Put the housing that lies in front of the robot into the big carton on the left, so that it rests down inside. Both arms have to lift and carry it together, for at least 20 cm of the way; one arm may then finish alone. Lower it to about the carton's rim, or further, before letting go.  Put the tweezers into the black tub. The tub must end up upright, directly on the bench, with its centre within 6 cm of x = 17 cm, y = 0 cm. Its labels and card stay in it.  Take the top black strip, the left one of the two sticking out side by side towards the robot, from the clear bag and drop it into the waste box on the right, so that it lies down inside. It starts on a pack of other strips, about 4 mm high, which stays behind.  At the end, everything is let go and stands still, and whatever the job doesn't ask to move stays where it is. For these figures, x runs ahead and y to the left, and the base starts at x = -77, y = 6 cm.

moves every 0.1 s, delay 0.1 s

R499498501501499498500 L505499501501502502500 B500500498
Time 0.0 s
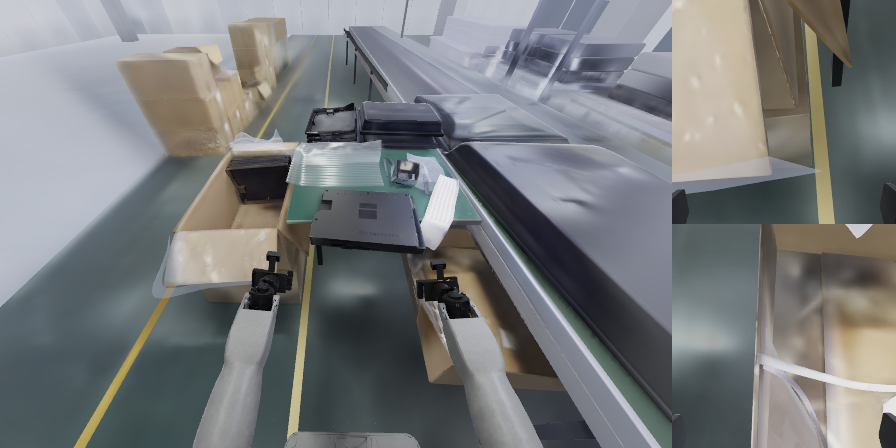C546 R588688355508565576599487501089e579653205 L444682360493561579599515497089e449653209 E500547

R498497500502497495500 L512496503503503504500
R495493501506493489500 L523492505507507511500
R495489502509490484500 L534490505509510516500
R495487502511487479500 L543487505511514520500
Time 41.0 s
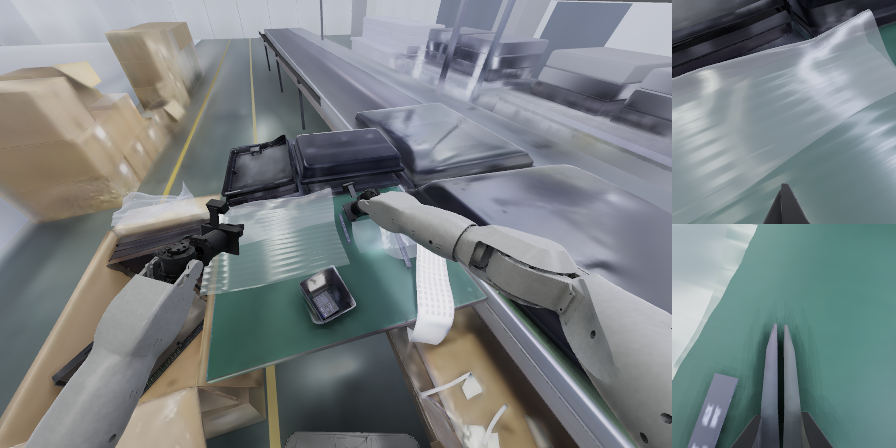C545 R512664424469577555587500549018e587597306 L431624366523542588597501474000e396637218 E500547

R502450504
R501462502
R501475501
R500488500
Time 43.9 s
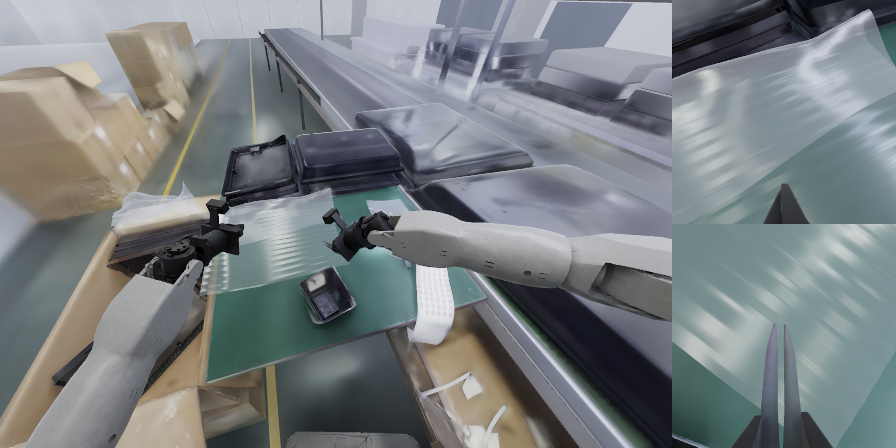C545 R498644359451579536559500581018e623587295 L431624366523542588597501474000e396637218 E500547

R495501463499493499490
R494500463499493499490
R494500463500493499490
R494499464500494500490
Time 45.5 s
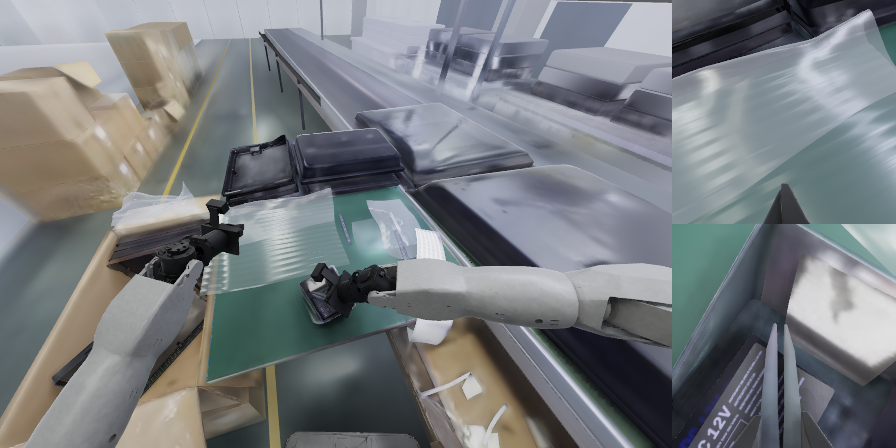C545 R492660326446581524541501591018e625596289 L431624366523542588597501474000e396637218 E500547

R497499500500500500512
R498498500500500500510
R498498501
hold
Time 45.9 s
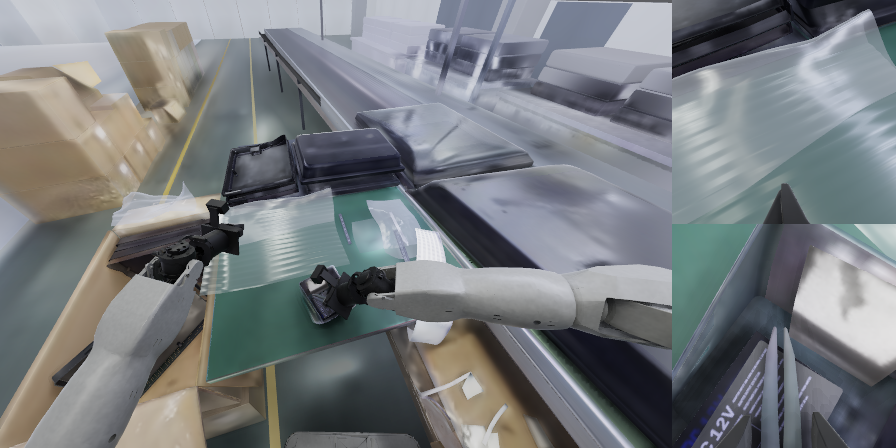C545 R492661326446581524541501591028e625597289 L431624366523542588597501474000e396637218 E500547

hold
R499494500
R500490500
R500479500e503498499
R500469501e504493501
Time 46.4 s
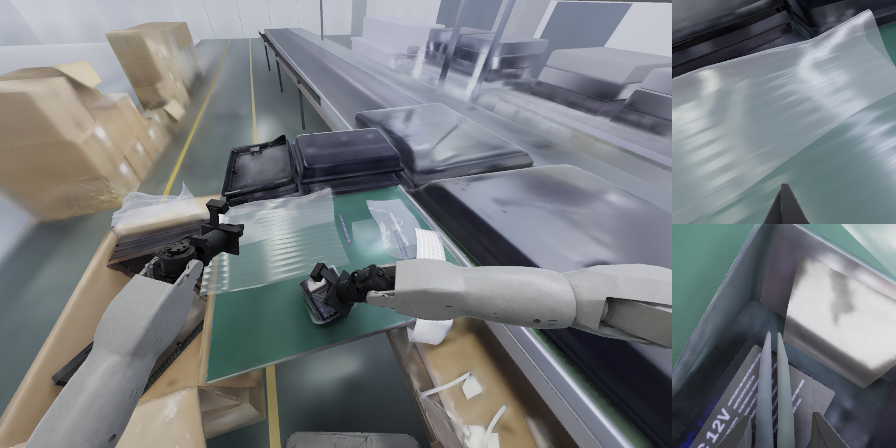C545 R492659327447581524541500591028e625597289 L431624366523542588597501474000e396637218 E500547

R500467500
R503472500
R503480500
R502486501
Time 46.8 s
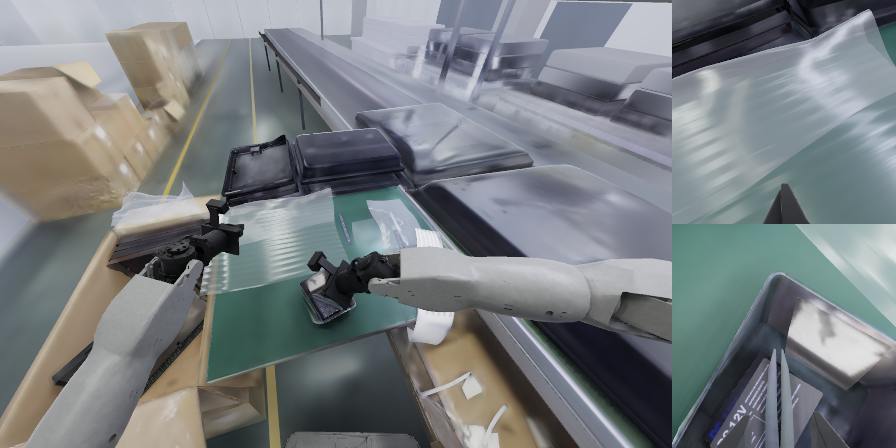C545 R491647327446581524541501591028e626594290 L431624366523542588597501474000e396637218 E500547

R501495500e502487505
Re502489504
R500496502
R500495503
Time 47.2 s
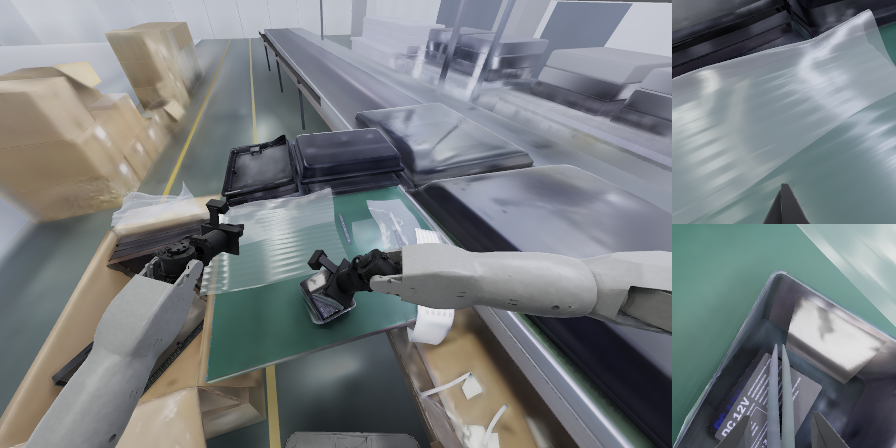C545 R492646327447582523541501591028e626591291 L431624366523542588597501474000e396637218 E500547

hold
hold
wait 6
R504500502500502500500 L506501501500501500500
R509501504500504500500 L512501503500502500500
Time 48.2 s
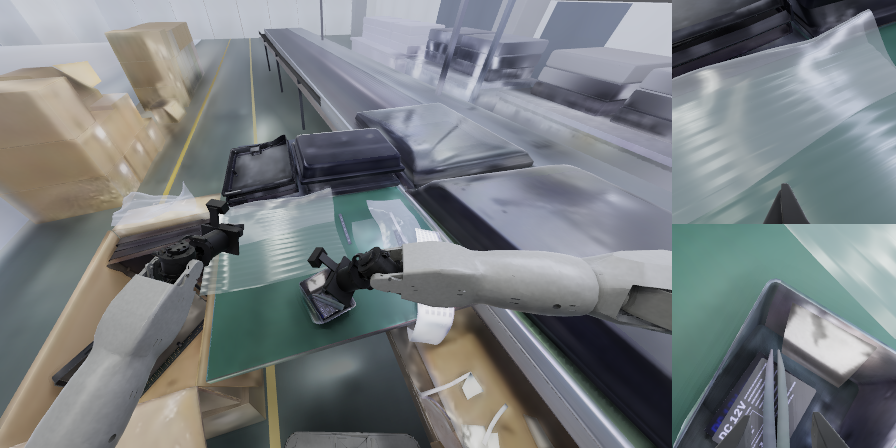C545 R492644327447581524542500591028e627590291 L431624366523542588597501474000e396637218 E500547

R521502509499509500500 L528503507499505501500e494494514
R530502514499513500500 L538502512499507501500e493493523
R543506518498519499500e525498480 L552500516499510501500
R552507521497522499500e528497477 L560499521499511502500
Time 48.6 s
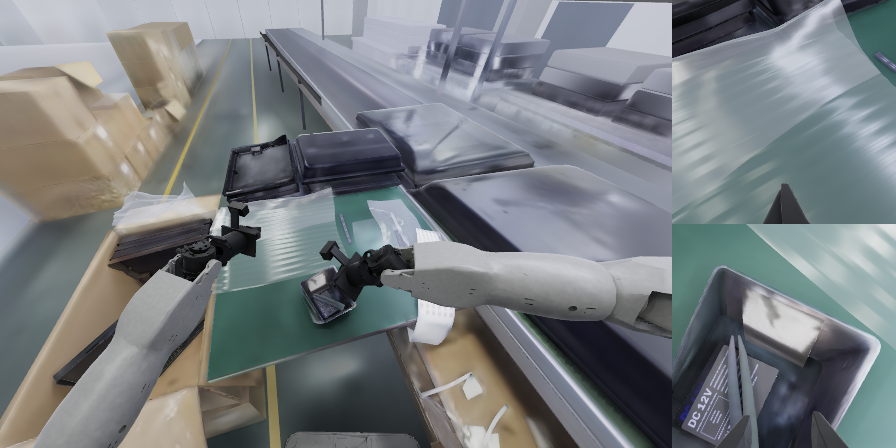C545 R500644332451581532554500584028e632590287 L444629368530545584594501466000e396636224 E500547

R557505524498524499500 L568499523498512502500
R559505526498525499500 L574500523498512502500e515497553
R558508523497524499500 L576500524498513502500e518495555
R558508523498524499500 L580501525498514502500e523493559
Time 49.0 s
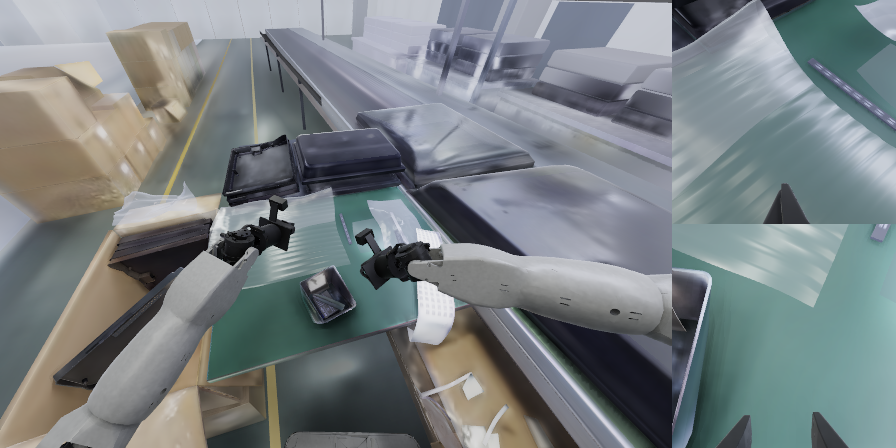C545 R522645342464582545579501561028e642589278 L469631374541549577588502452000e401636239 E500547

R559507525498525498500 L585502528498514502500e530493563
R559506524498525499500 L592502528497516502500e537491566
R555506524498523499500 L597503528497517502500e543489568
R552507522498522499500 L599502530497517503500e548485570
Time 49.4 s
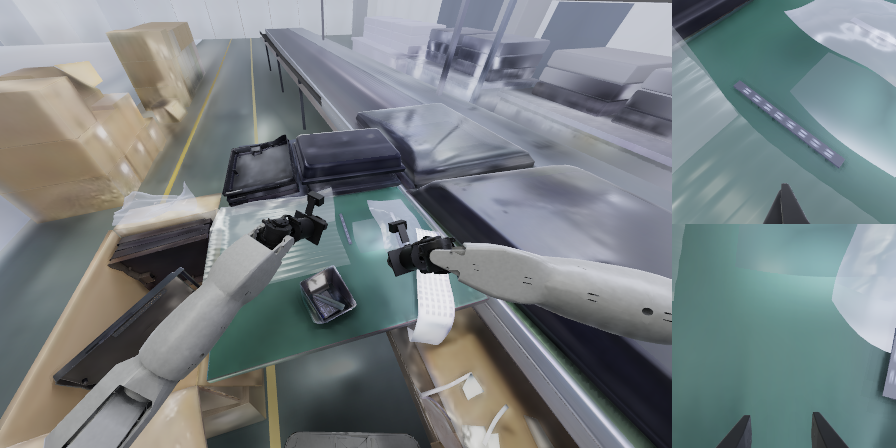C545 R544645351481583552595502531028e648588271 L493635380551553568580501440000e408634255 E500547

R538510519498516498500 L603503530497517503500e553481571
R524513515499511497500 L606504530497518503500e558477570
R510515512499507496500e493496511 L600510526498517503500e558477563
R501517509498503496500e491493516 L594515522498516503500e557478555
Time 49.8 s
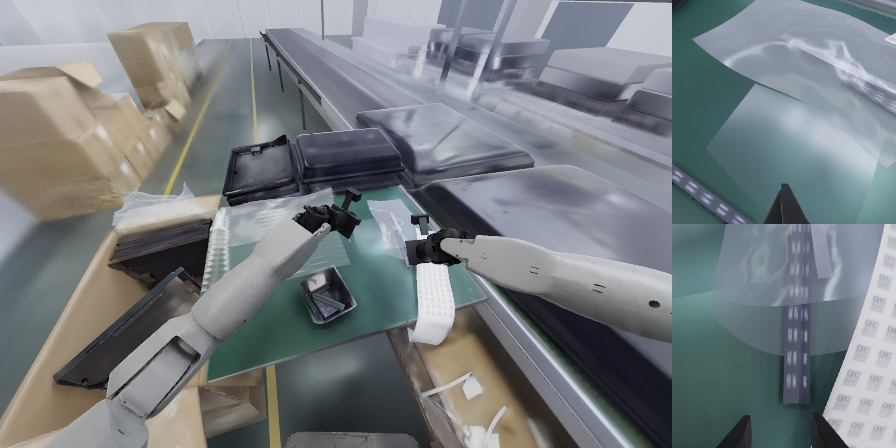C545 R560649359496584554600498509028e650586269 L521639387560557556569500427000e422630273 E500547

R495510509499501497500 L578521515499514502500e549482541
R496500514 L558522509500510502500e539488527
R498498511e495497508 L536520504500506501500
R499502505500500499500 L524523501499504501500
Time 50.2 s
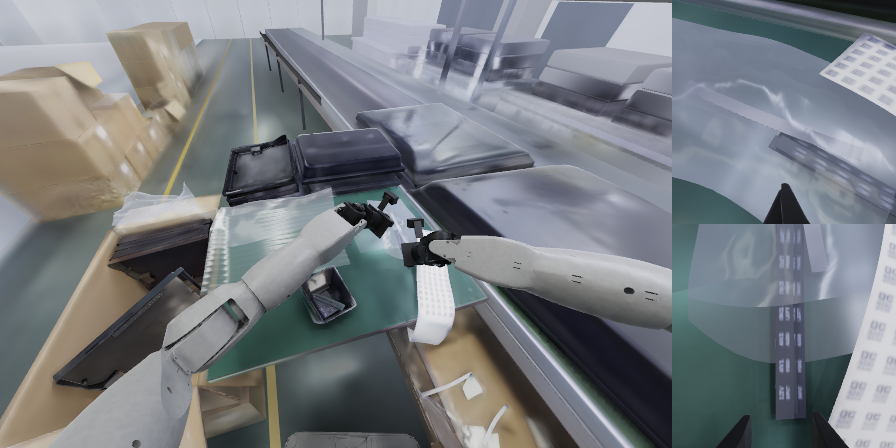C545 R560654361501585553600495507028e647584274 L548647391567559545555500417000e438625286 E500547

R499504500 L517521501499503501500
R498503500 L516517499500503501500
R498501500 L513507500
L510501500500502500500
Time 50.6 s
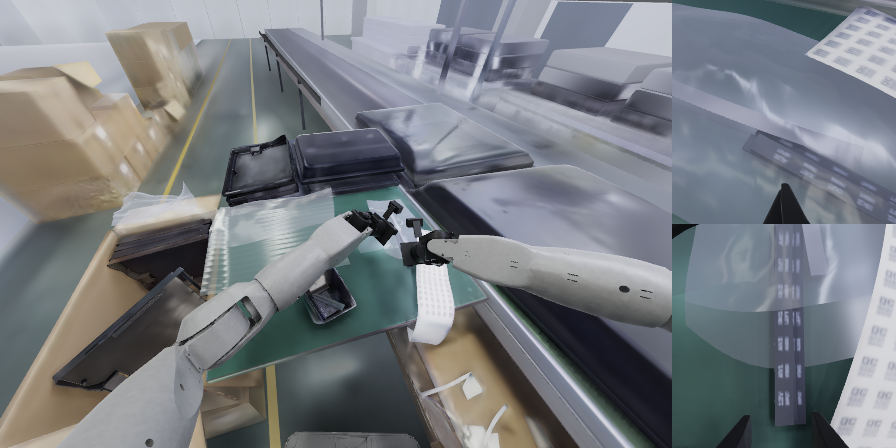C545 R559655362501585552600494507028e647584275 L553657391567561541553500415000e443625287 E500547

L506499500
L503498502
L502499501
L502499500
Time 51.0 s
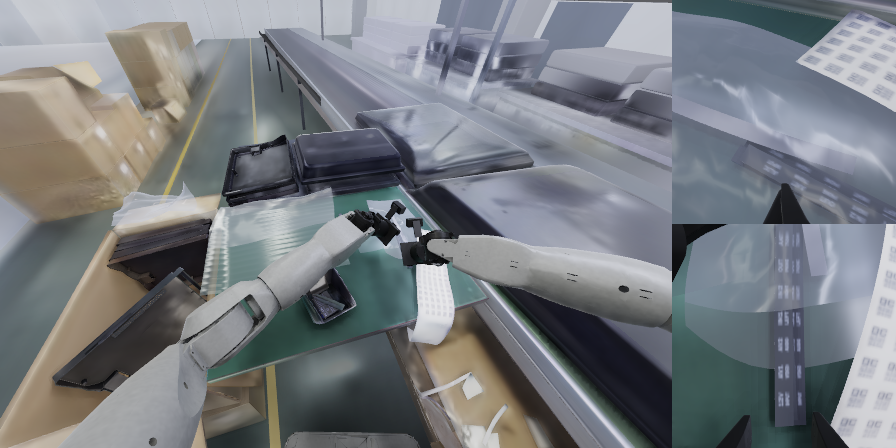C545 R559655362501585552600494507028e647584275 L554658391568561541552499414000e445625288 E500547

L503498499
L503498499
L502498500
hold
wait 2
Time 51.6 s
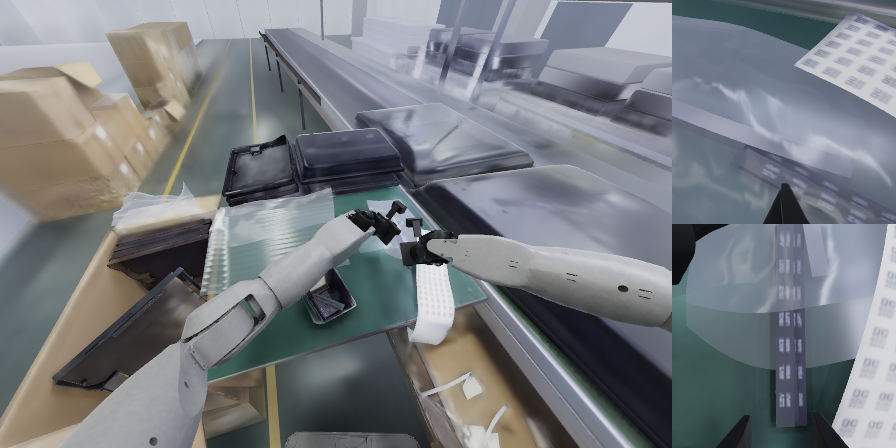C545 R559655362501585552600494507028e646584276 L555657391568561540551500414000e445624288 E500547

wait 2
R500506504500500497500 L500504500
R500512508501500495500 L500507500
R498512515502500493500 L501511499
R496509517502500493500 L500512499
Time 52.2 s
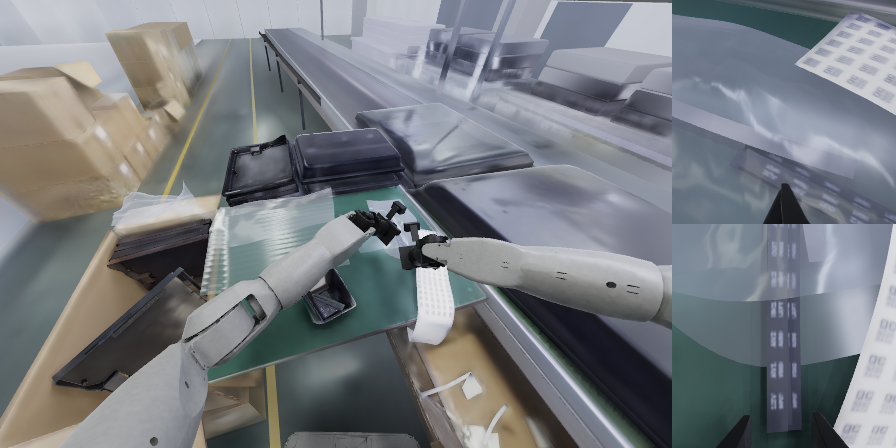C545 R560660362506586551599489508028e644582279 L555658391568561541551500414000e445625288 E500547

R497506517502499494500 L500511499
R495501516503499497500 L500511498
R497504511 L500511498
R501510504500501498500 L501510498
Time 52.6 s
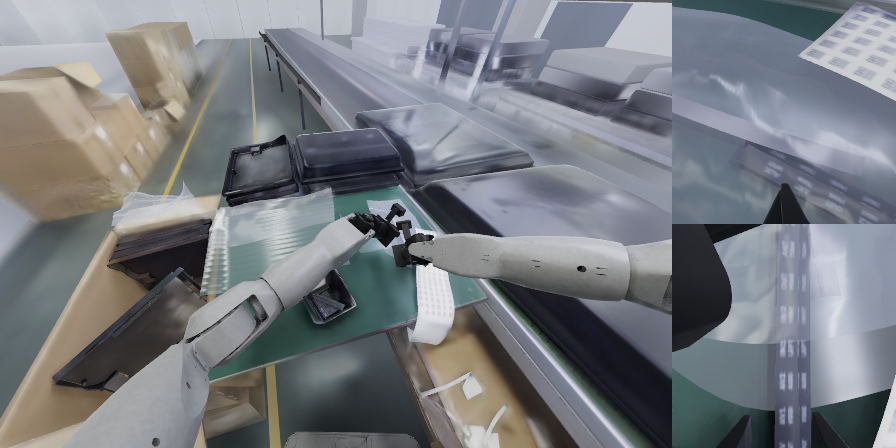C545 R559662368511584553598482508028e639577287 L555661392568561541551500414000e446625288 E500547

R501510502 L500508498
R498507501e497510499 L500508498
R496505502e499514496 L500509499
R499507500 L500509499
